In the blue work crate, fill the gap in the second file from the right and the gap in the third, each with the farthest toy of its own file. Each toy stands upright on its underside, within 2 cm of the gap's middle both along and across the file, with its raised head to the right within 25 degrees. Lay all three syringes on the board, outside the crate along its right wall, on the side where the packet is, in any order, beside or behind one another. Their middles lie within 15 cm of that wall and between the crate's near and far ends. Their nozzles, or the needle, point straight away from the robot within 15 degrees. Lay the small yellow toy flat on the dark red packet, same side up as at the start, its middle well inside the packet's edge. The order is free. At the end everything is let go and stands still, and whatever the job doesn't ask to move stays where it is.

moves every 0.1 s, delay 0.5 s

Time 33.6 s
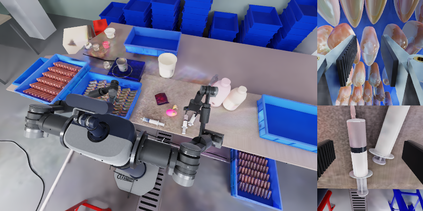C559 R569761383497600498596502473074e578729325 L394769414466594504477496403030e354726399

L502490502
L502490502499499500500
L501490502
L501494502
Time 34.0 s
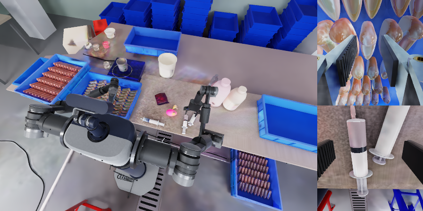C559 R569761383497600498596502473074e578729325 L394765415465594502478494403030e357726399

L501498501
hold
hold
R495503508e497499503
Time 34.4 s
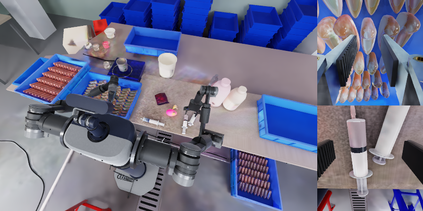C559 R569761383497600498596502473074e578729325 L395761415465594500478492403030e359725400

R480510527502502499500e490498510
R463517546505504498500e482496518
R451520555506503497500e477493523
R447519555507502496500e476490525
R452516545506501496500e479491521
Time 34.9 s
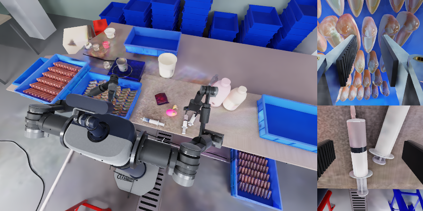C559 R568761384497600498596502473074e577728327 L395760415465594501478493403030e359724400

R470509527504500497500e487493514
R487502511e495497505
R497500502
hold
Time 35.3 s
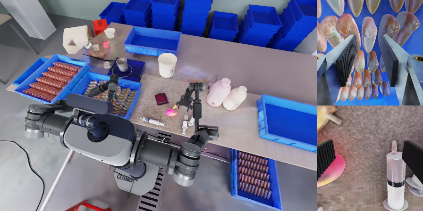C559 R550770406502600507594501466074e571726333 L395760415465594501478493403030e359724400

hold
hold
R500504503
R501508505
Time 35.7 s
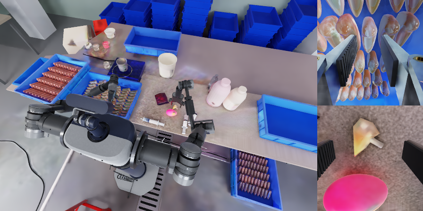C559 R542772413504599511594500466074e566724338 L395760415465594501478493403030e359724400

R501509505
R500509506
R500509505500500501495
R500509504500500501495
R500511503500500500495
R499511501
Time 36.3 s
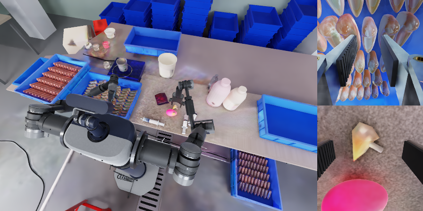C559 R543774415505599511594500465074e566724338 L395760415465594501478493403030e359724400

R499511499
R500511499
R500507499
R500503499499500500495
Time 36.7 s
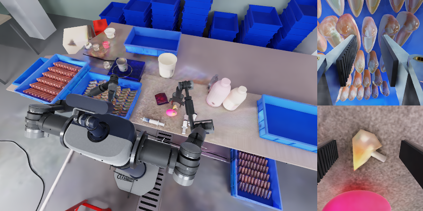C559 R543778418504599512594500465069e565725337 L395760415465594501478493403030e359724400

R500501500500500500495
R499500501500500500492
R500500500500500500492
R500499500500500500492
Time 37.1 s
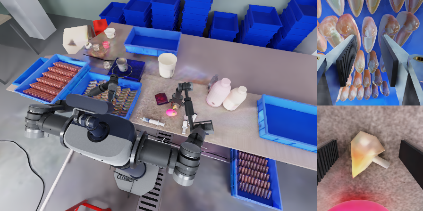C559 R543782418504599512594500465069e565726337 L395760415465594501478493403030e359724400

R500500500500500500492
R500500500500500500492
R500501500500500500492
R500500500500500500492
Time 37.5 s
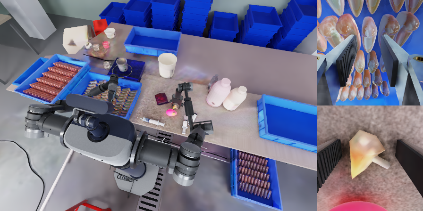C559 R543782417504599511594500465059e565726337 L395760415465594501478493403030e359724400

R500499499500500500492
R500499499500500500492
R500500499500500500492
R500501499500500500492
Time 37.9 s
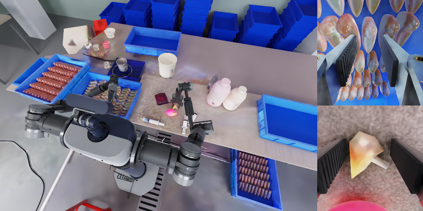C559 R544782418505599512594500465049e565726337 L395760415465594501478493403030e359724400

R500501500500500500492
R499501500500500500495
R499501499500500500495
R500496499499500500506
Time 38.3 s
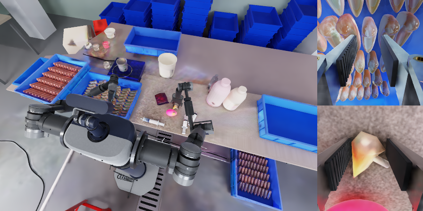C559 R544781418505599512594500465039e565726337 L395760415465594501478493403030e359724400

R500492500
R500489501
R500489501
R500489501
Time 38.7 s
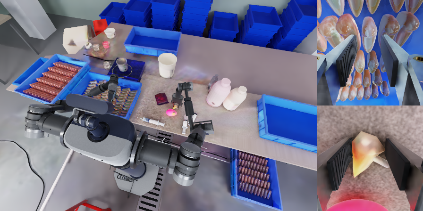C559 R544781418505599512594500466039e565726337 L395760415465594501478493403030e359724400

R500489500
R500488501
R500489501
R500493501
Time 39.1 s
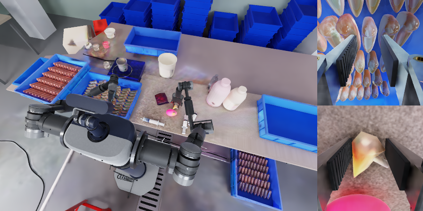C559 R544779417505599511594499466039e565725338 L395760415465594501478493403030e359724400

R500498501
hold
hold
R495499504500498500500e498498503
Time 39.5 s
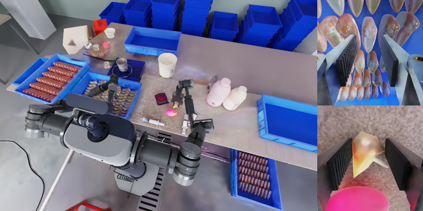C559 R544774417505599511594499466039e565723339 L395760415465594501478493403030e359724400

R483498516500494501500e490493511
R468497528500489502500e479485521
R455494536500485502500e471477528
R449492538500482501500e466471531
R448490535501481500500e465469529
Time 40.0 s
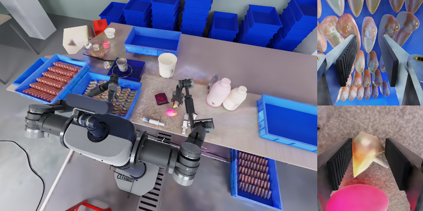C559 R543773418504599511594499466039e563721342 L395760415465594501478493403030e359724400

R452490530501483499500e466469525
R463492522500487498500e472473519
R477493513500492499500e482483511
R490496504501497500500e494494504
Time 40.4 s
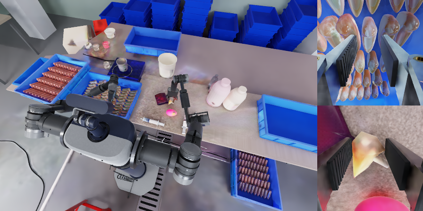C559 R526772432499599511599502488039e554714350 L395760415465594501478493403030e359724400

R497499500
hold
hold
hold
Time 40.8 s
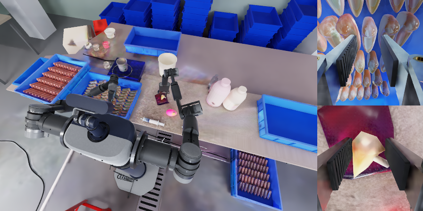C559 R511769441499599511600501508039e544704358 L395760415465594501478493403030e359724400

hold
R500504500
R500508500
R500510500
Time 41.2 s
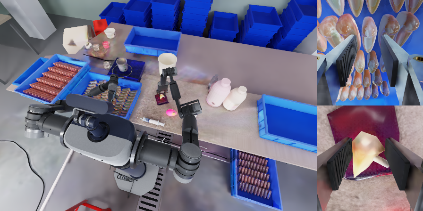C559 R510769441498599512600501509039e543703359 L395760415465594501478493403030e359724400

R500511500
R500511499
R500511499
R500511499
R500510499
R500509499
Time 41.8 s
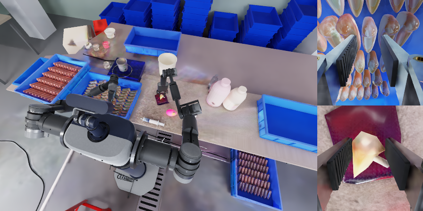C559 R510772442498599513600501508039e543704358 L395760415465594501478493403030e359724400

R500510499
R500506500499500500516
R500502499499500500516
R499500500500500500512
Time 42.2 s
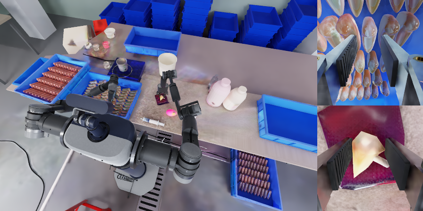C559 R511776442498599513600501508039e542706358 L395760415465594501478493403030e359724400

hold
hold
hold
hold
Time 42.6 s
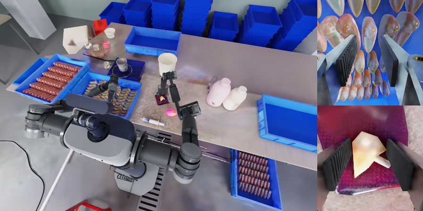C559 R511779442499599512600500508051e542706357 L395760415465594501478493403030e359724400

R500495500
R500490500
R500488500
R500487501
R501488501
R500488501
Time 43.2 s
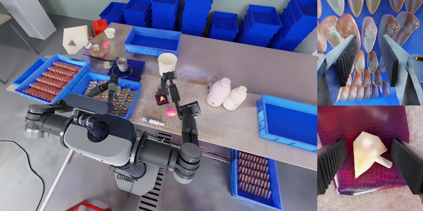C559 R511779442499599512600500508053e542706358 L395760415465594501478493403030e359724400

R500488501
R500488501
R501493501
R501497501
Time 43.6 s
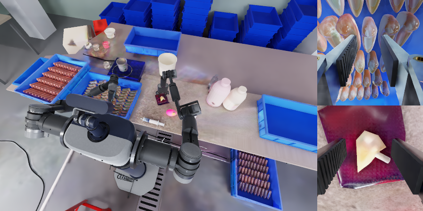C559 R511774441499599512600500509053e542705358 L395760415465594501478493403030e359724400

hold
hold
hold
hold
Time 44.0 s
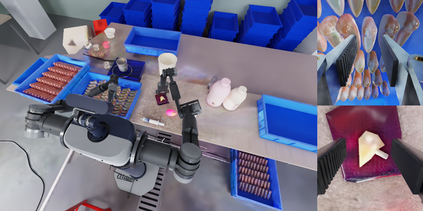C559 R510770442499599512600500509053e542703359 L395760415465594501478493403030e359724400

R497497500501498500500e501500500
R488490498503491499500e506499499
R477482493506483498500e512497499
R469479483507475497500e518496498
R464483466505468496500e522494498
R462492446502464495500e524492498
R468503427499462494500e526490497
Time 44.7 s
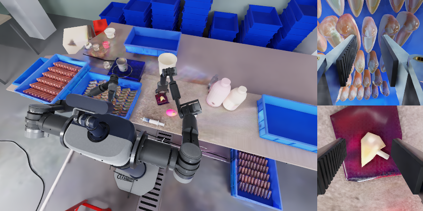C559 R508768441498599514599500514053e544703359 L395760415465594501478493403030e359724400

R481513413495463492500e526490496
R495519407492465492500e524490496
R505519411491469493500e522491496
R513515427492477494500e517492497
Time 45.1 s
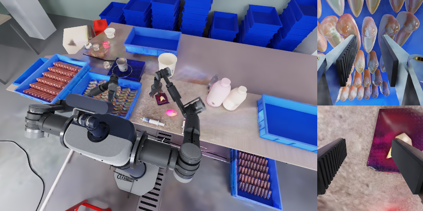C559 R490760427493598519582495557053e552701358 L395760415465594501478493403030e359724400

R511509456495487496500e510495498
R506504485498496498500e503498499
R502501498
hold
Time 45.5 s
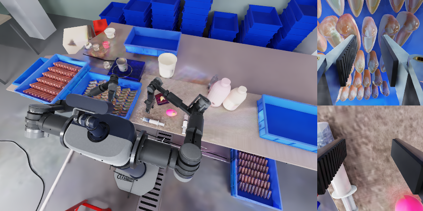C559 R485767388496600505541497591053e561697357 L395760415465594501478493403030e359724400

hold
hold
R502504501
R503508501
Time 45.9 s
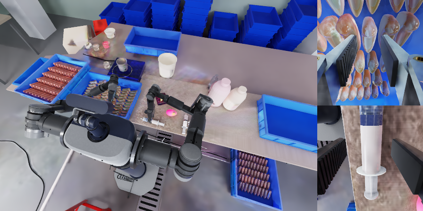C559 R487769376499600499531501595053e565696356 L395760415465594501478493403030e359724400

R503510500500499500500
R503511500
R502511500
R501511499
R500512499
R500512499
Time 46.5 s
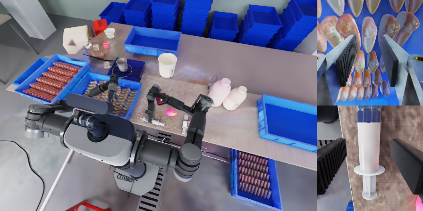C559 R488771377500600500530500595053e565696355 L395760415465594501478493403030e359724400

R500511499e501499500
R500510500e501498500
R502506500
R500502499500500500495
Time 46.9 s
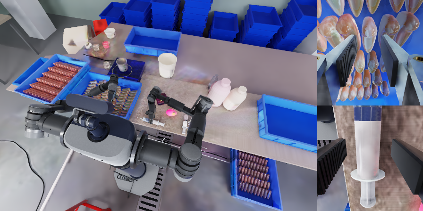C559 R489776377500600500530500595053e566698354 L395760415465594501478493403030e359724400

R499501499500500500495
R500501500500500500490
R500500500500500500490
R500500500500500500490
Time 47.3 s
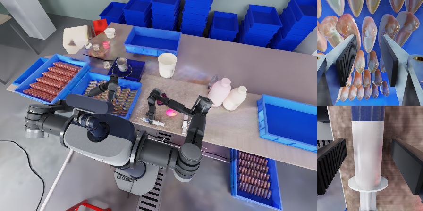C559 R489780377500600499530501595053e566699354 L395760415465594501478493403030e359724400

R500500500500500500490
R500500500500500500490
R500500500500500500490
R500500500500500500490
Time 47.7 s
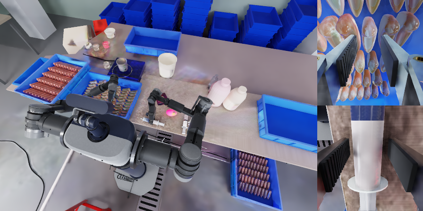C559 R489780377500600500530500595040e566699354 L395760415465594501478493403030e359724400

R500500500500500500495
R500500500500500500495
R500495500500500500495
R500491500500500500505
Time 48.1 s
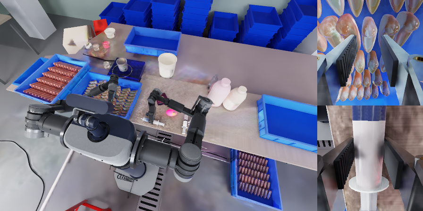C559 R489780377500600500530500595032e566699354 L395760415465594501478493403030e359724400

R500490501
R500489501
R499489501
R500489501
